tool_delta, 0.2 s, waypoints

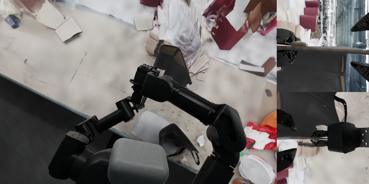R 70 715 366, 23 80 56, -93 0 38, 42. L 102 839 437, 38 -6 92, 93 0 -38, 6. Camera 1117, 0 95 32, 100 0 0

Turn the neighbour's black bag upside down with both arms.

R500500509500500500499 L500500500500500500494
